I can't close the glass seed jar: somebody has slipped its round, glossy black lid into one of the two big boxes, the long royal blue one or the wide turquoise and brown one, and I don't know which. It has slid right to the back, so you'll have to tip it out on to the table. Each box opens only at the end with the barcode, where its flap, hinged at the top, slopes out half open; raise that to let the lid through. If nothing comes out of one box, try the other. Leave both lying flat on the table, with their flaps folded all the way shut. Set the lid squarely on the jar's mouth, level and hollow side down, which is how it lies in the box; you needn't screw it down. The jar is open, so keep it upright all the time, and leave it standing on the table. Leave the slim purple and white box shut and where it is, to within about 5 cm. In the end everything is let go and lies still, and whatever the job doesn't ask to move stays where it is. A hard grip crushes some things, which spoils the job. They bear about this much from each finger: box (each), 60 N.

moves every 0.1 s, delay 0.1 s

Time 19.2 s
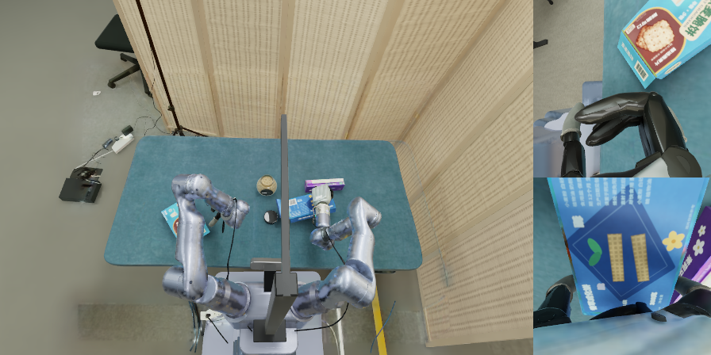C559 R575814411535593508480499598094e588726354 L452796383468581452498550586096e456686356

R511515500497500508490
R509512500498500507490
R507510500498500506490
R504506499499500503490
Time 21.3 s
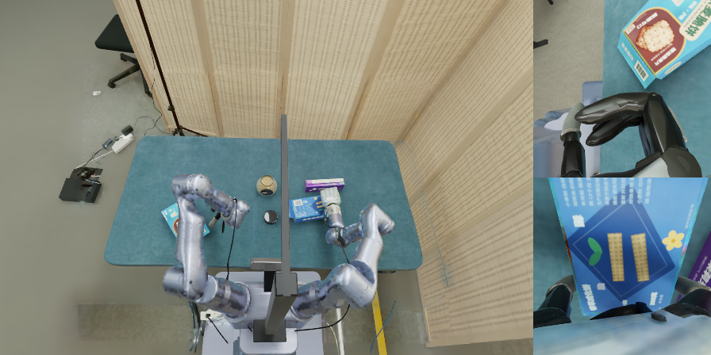C559 R581823411517598503480501598094e597728349 L452796383468581452498550586096e455686356

R500500500500500500514 L489504521503502500500
R500500500500500500509 L483505528505502500500
L481506530506504500500
L480507531506504499500
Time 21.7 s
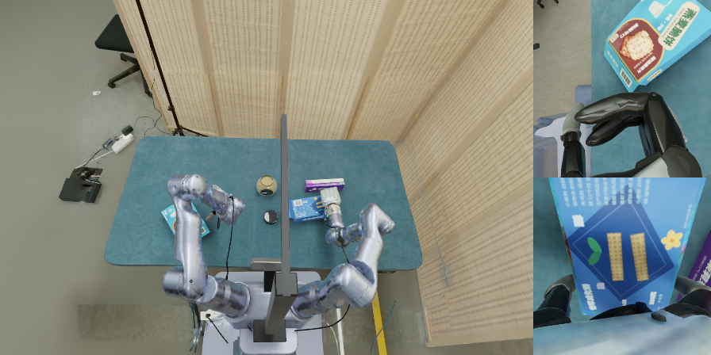C559 R581823412517598503480500598097e597728349 L448797391466584457502546589096e452688357

L486505520504502499500
L483507517507504499500
L478510520510507498500
L475510515508506500500
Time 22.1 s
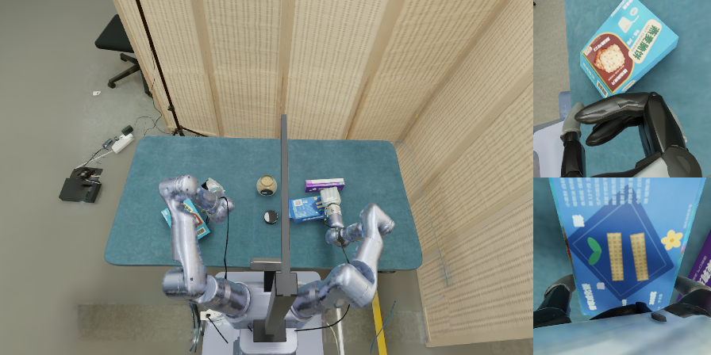C559 R581823412517598503480500598097e597727349 L442800401466589469508536593096e444693357

R500499500497500499500 L476513496511507500500
R500497500494500499500 L476516483515510498500
R499493501493500499500 L479517466510509499500
R498490501493500499500 L486512463508506500500
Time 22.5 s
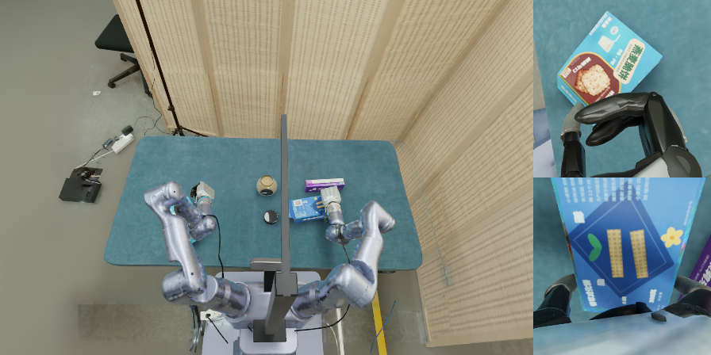C559 R581822412519598498480506598097e597724350 L432805400465593489520519596096e432703357

R497489502493500499500 L493510464508506499500
R498493501496500500500 L494508475504503499500
R496490501497499500500 L495507475503502500500
R496485499496499499500 L498505471505503500500
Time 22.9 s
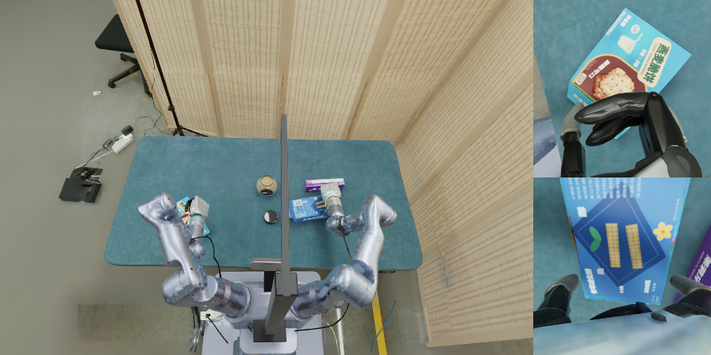C559 R581818413520598492480512597097e596717352 L429808389466594498526511596096e425715355

R496479502496499498500 L497510460504503499500
R496486501 L498506473503502499500
R491487498496498497500 L499506473502501500500
R486486493493496494500 L500505469503502500500
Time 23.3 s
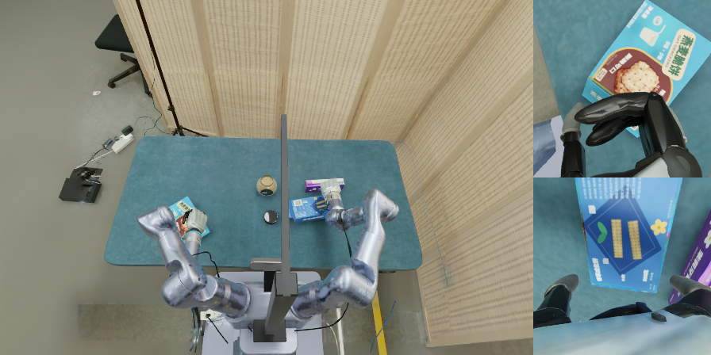C559 R580812413523596487479518596097e593708353 L428810376466594506530504595096e421730349

R483481494493495494500 L500508461502502499500e484537471
R489488495495497496500 L500505474e482523474
R485488492494496494500 L499506473
R479487487492494492500 L500506469502500499500
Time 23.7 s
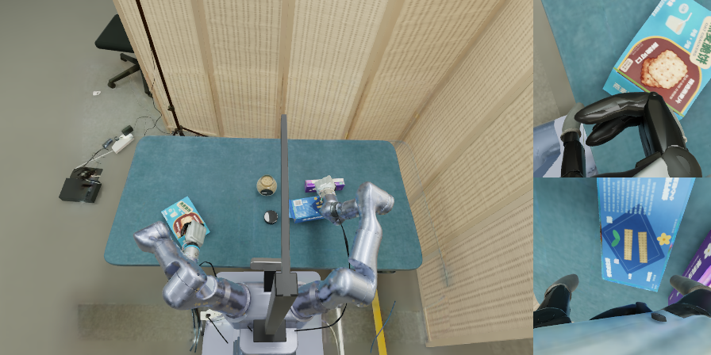C559 R575806410532593481476528593097e586699354 L428812365467594510532501595096e417741340

R474485489492494493500 L500508467e489524468
R475486487492495492500 L501505480e485511474
R471486485491494491500 L500503489
R473489486492495493500 L499501495
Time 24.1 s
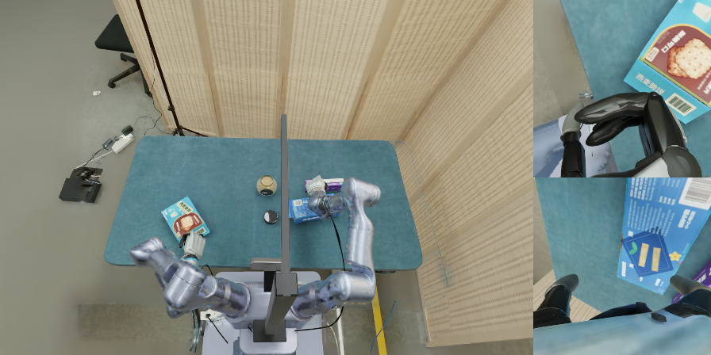C559 R566800406546585474472541587097e572690355 L428814355468594511532500595096e413748331

R473490486492495493500 L499501498
R473491485491495491500 Le487496486
R470492486492495493500 Le483495483
R475497487494497495500
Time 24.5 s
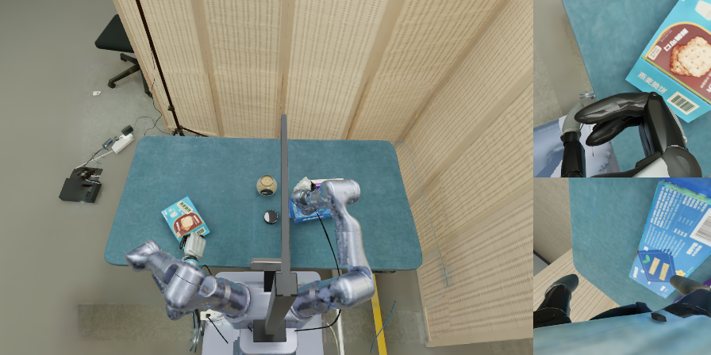C559 R556795400559575470471554579097e557684352 L428814354467594511533500595096e411748328

R481500489495498496500
R484501491496498497500 Le488496486
R486501493497499498500 Le485494481
R488501494497499498500
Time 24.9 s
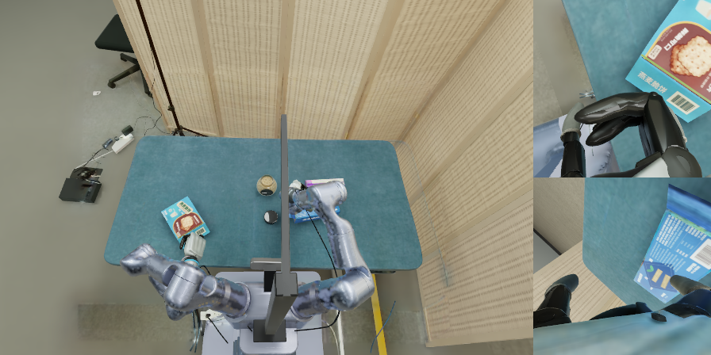C559 R549794397564569467472561574097e548683349 L428815354468594511532500595096e408747325

R491501495
R492501495498500499500
R493502496 Le488495483
R492504496 Le488495482
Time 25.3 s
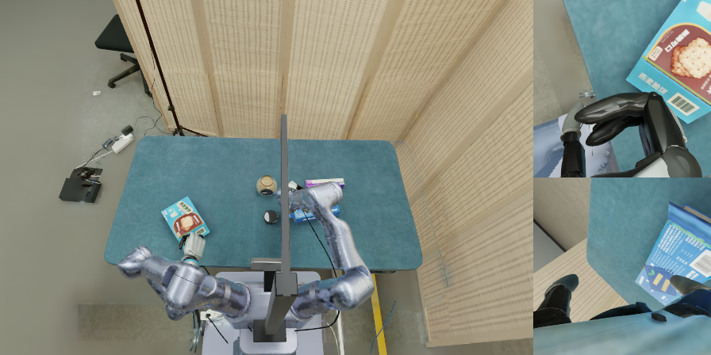C559 R546794395566567466473564572097e546684349 L428814354468594511532500595096e406746322

R493504496499499500500
R495502498
R497501499
hold
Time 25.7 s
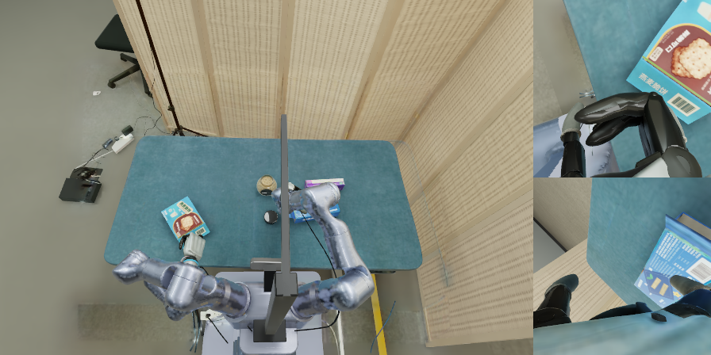C559 R544795394567566466472564571097e544685349 L428815354468594511532500595097e404745319

R499501499
R499501499
hold
hold
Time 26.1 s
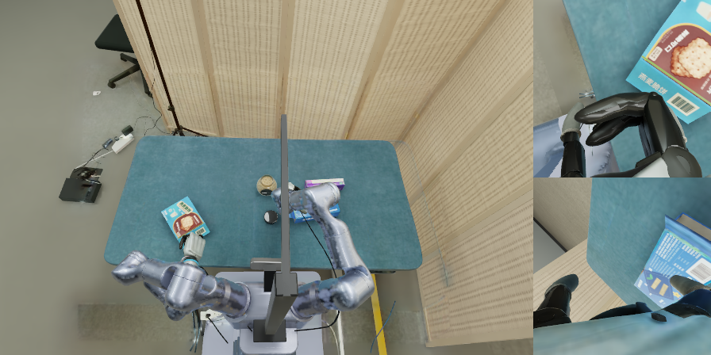C559 R543795394567566466472564571097e544685349 L428814354468594511532500595097e403745318

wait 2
R497505499 L500505500
R494509498 L499511501
R489515496 L498519503
R486519496 L497524505
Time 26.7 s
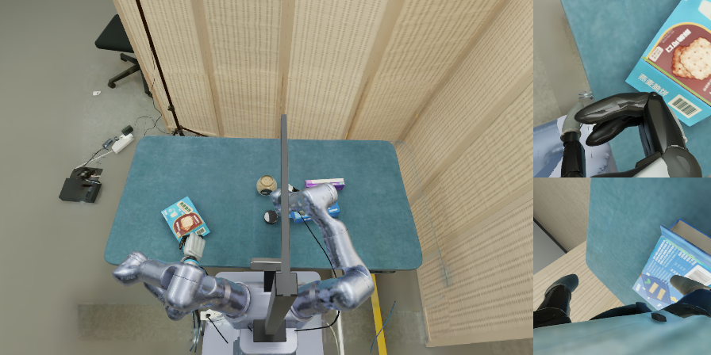C559 R542797394566566466472565571097e543686349 L428816354467594511532500595097e404746318

R484521496 L495524508
R485520497 L493522511
R489522497 L492515513
R493525497 L493510514
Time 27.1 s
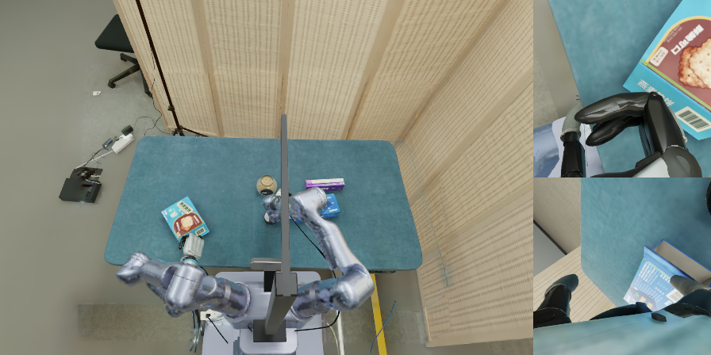C559 R535806392566567466472564571098e537695350 L425826358468594511532500595097e405748318

R502526500 L494505512
R508525501 L494502510
R515520503 L495501508
R517516503 L496500507
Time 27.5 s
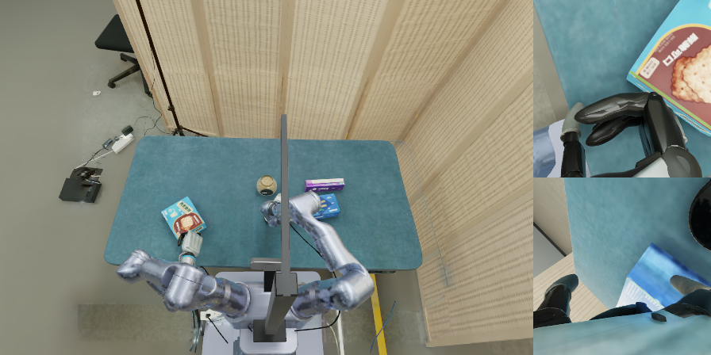C559 R535816392566567466472564571098e535703352 L422828362468594511532500595097e405747320

R518510504 L498499503
R516507503 L499498501
R513503502 L505495493
R511501502 L511492485
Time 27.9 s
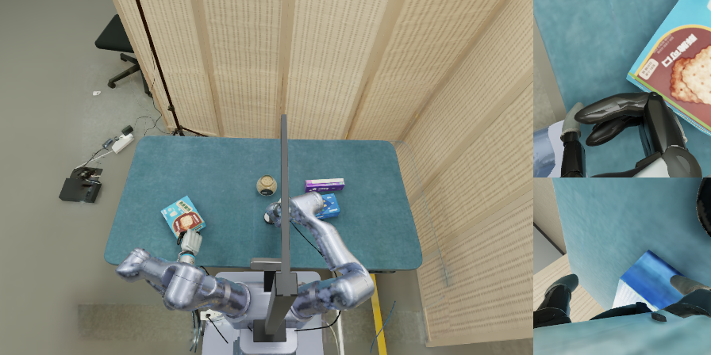C559 R541819393566567466472564571098e538705353 L422828363468594511532500595097e405746321

R509500502 L513482484
R510500502 L510472487
R505498501 L504470495
R499497500 L501474498
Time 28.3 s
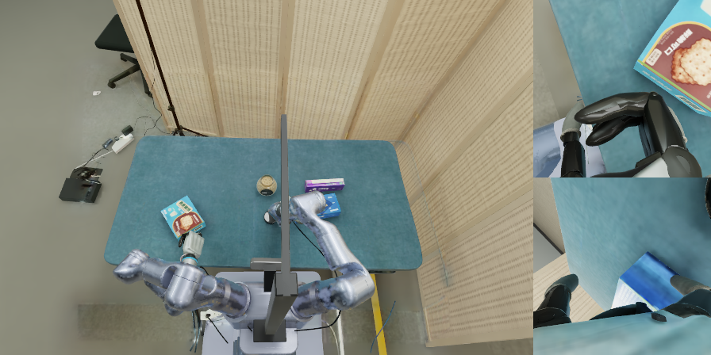C559 R543820394566567466471564571098e539705354 L425819358467594511532500595097e404745319

R490491499 L500485500e494490499
R481488497 L500495500e496496497
R485491498
R494488500
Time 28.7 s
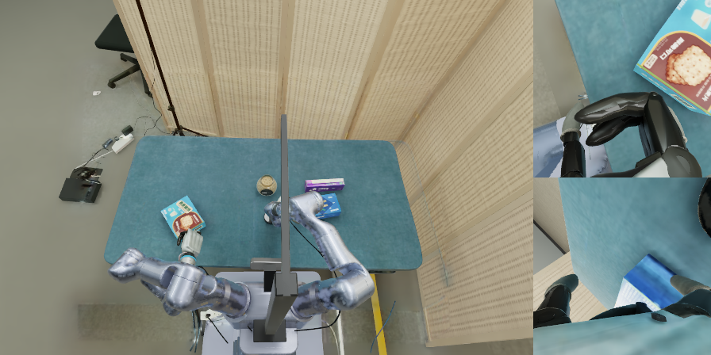C559 R538817393567566466472565571098e537703353 L425814357467594511532500595097e402742319

R500484501
R498483501
R499486500
R499489500
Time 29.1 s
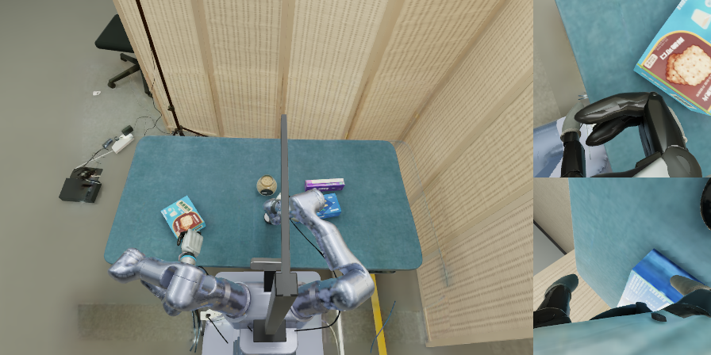C559 R537812393567566466472565571098e537699352 L425814357468594511532500595097e402742319

R499491500
R500495500
R501495500e505498502
R501493500
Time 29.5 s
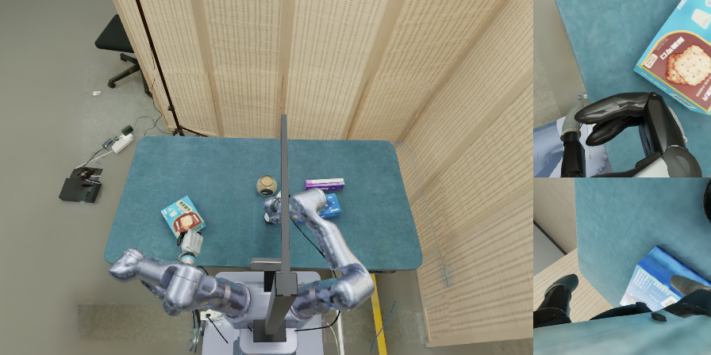C559 R537809393567566466472564571098e538697351 L425814357468594511532500595097e402742319

R501492501
R501493500
R501496500
hold
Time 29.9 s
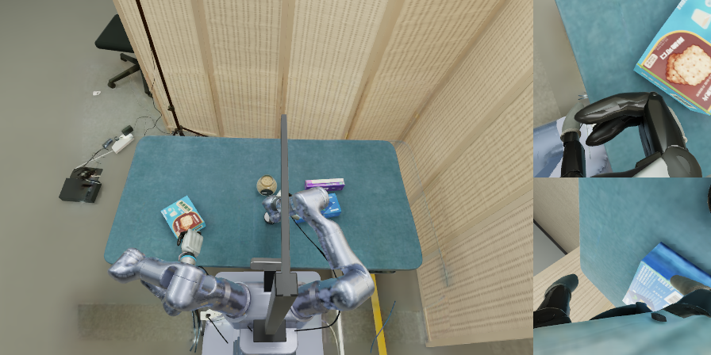C559 R537806392567566466472565571098e539695352 L425814357468594511532500595097e402742319

hold
hold
R498499501502501503496 L493491497
R495498502504502506500 L486482494
R494499505506501508500 L477478491
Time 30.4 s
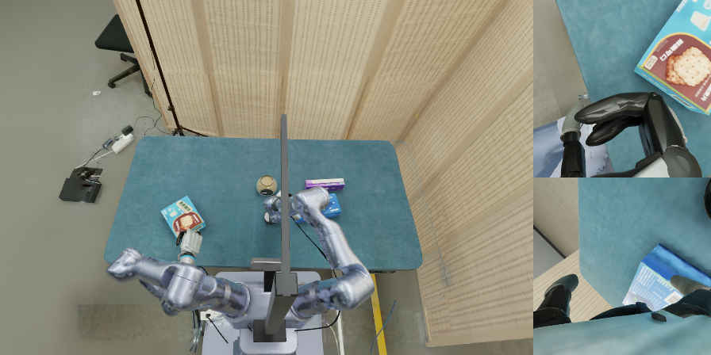C559 R536806392565568466472563572098e540695352 L425813357468594511532500595097e401740319

R493500506507501509500 L474477489
R494501506507500508500 L471477488
R497501505505500505500 L480484492
R496502504505500506500 L480485492
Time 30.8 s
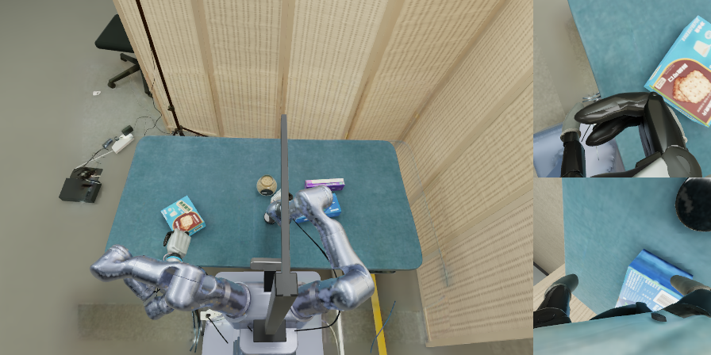C559 R533806394553580471466551579098e542693352 L415803353468594511532500595097e395727317

R494504504506502509500 L477482490
R493505505506502509500 L470479487
R496504504504501505500 L480486491
R493507503506501508494 L483489493
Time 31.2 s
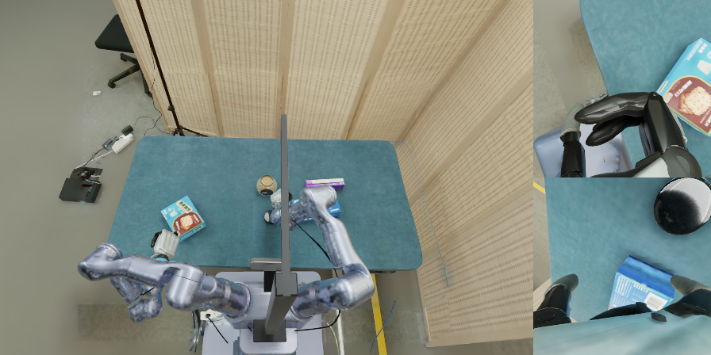C559 R530808396542587476464541584098e546696354 L406796349468594511532499595097e393717315

R489510505509503513494 L484488493
R488513505510502515500 L487491495
R487513506511503515500 L495497498e499492496
R488514505510503514500
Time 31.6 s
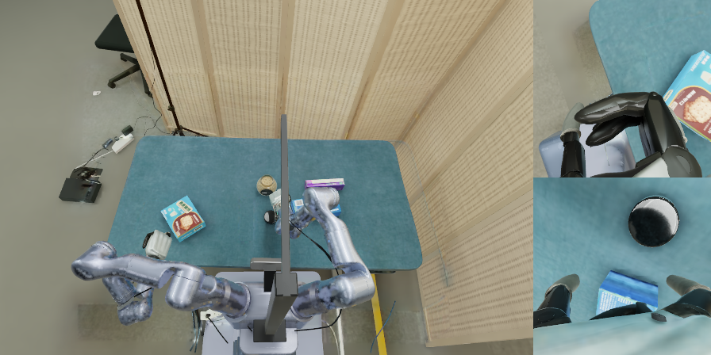C559 R526811398526595484462526589093e549703357 L401793347468594511532500595097e392711314

R489513504508502512500
R492511504507502509500
R495509503505501506500
R496509501503501504500
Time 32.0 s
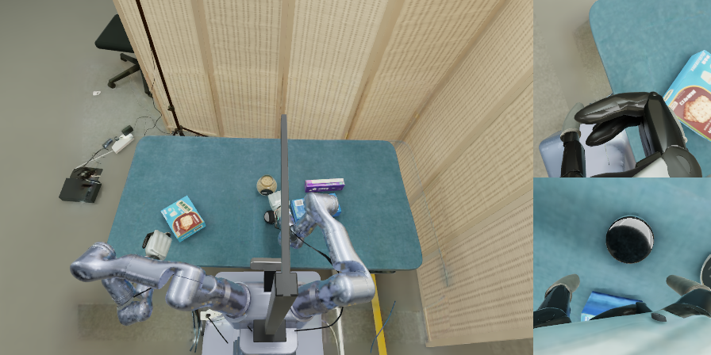C559 R521815400508600495463507592093e551716358 L401793347468594511532500595097e392710313

R497507501502501503500
R497507500501500502500
R497506501502500502500
R497506501502501503500
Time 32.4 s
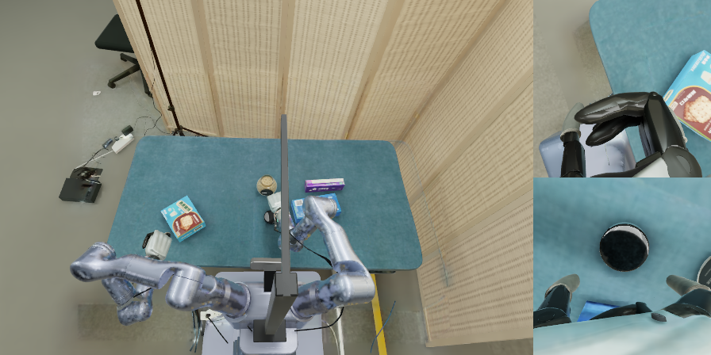C559 R519818400503600499463502593093e551721358 L401793347468594511532500595097e392710313

R497506500
R499504500
hold
hold
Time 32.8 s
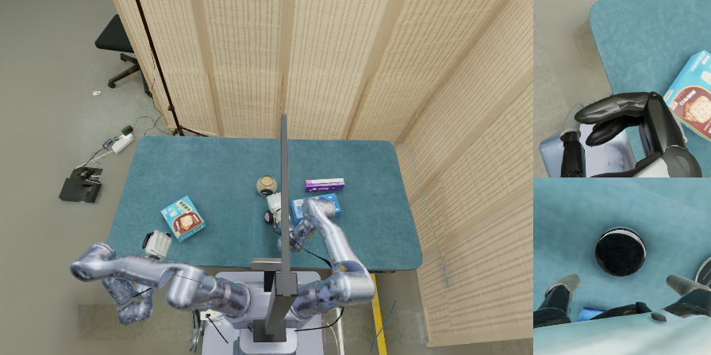C559 R518820401501600500464500593093e551724357 L401793347468594511532500595097e392710313

hold
R497506498
R493511497
R490517495
R489521495
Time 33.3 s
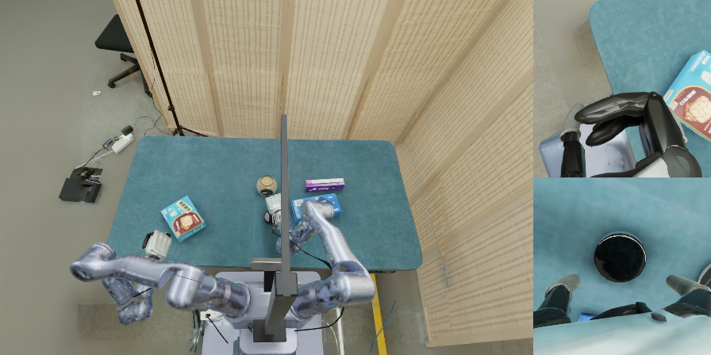C559 R517822400501600500464500593093e550726357 L401793347468594511532500595097e392710313

R492519495
R496515496
R499509499
R499505499
